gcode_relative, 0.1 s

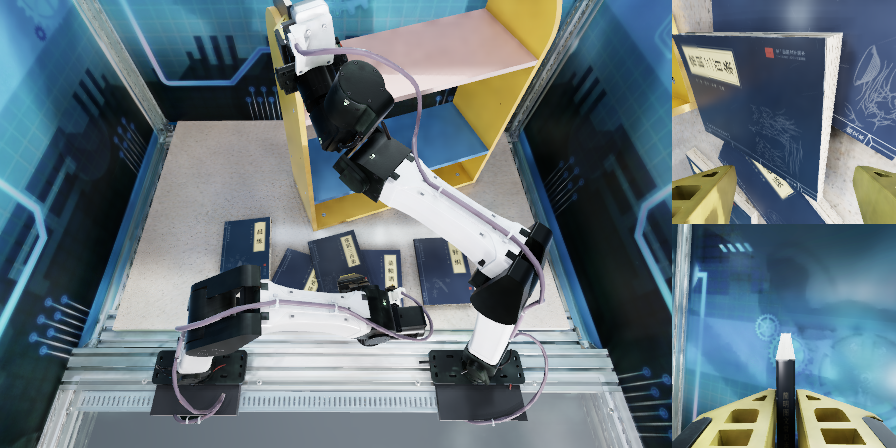R 390 64 559, 86 36 36, 34 -93 12, 8. L 143 -28 72, 59 15 -79, -77 -18 -61, 60. Camera -114 0 849, 50 0 -86, 0 -100 -1

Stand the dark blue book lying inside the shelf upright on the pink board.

T1 G91 G1 X0.0 Y0.0 Z0.0 A0.0 B0.0 C0.0 S0.0
T2 G91 G1 X0.0 Y0.0 Z0.0 A0.0 B0.0 C0.0 S59.5
